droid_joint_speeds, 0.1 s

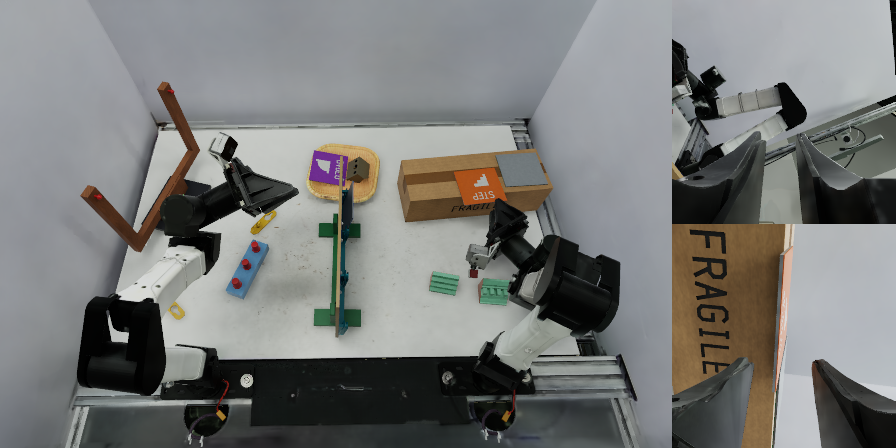R joints -30 98 18 67 -59 -101, 367 -369 114, 86 49 -10, 8 5 100, 40. L joints -8 77 40 68 58 -102, 277 103 350, 33 -90 27, -34 15 93, 23. Camera -161 5 959, 51 1 -86, -1 -100 -2

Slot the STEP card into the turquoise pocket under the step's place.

[0.00, 0.01, 0.01, 0.00, 0.00, 0.00, 0.55, 0.00, 0.00, 0.00, 0.00, 0.00, 0.00, 0.73]
